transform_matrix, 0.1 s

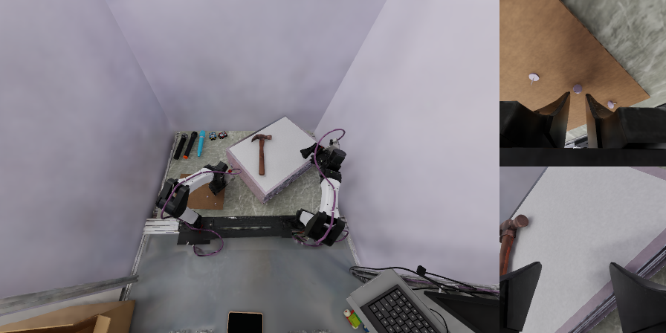R 341 -351 252, 93 15 -33, -4 -85 -52, 87. L 191 205 33, 2 -2 -100, -75 -66 0, 20. Camera -170 18 977, 51 -3 -86, -2 -100 3
right matrix: 0.358 -0.040 0.933 0.341 -0.498 -0.853 0.155 -0.351 0.790 -0.520 -0.326 0.252; gripper: 0.087
left matrix: 0.659 -0.752 0.021 0.191 -0.751 -0.659 -0.022 0.205 0.030 -0.001 -1.000 0.033; gripper: 0.020

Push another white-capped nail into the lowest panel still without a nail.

right matrix: 0.358 -0.039 0.933 0.342 -0.498 -0.853 0.155 -0.351 0.790 -0.520 -0.325 0.252
left matrix: 0.660 -0.751 0.025 0.193 -0.750 -0.660 -0.028 0.204 0.038 -0.001 -0.999 0.029; gripper: 0.019
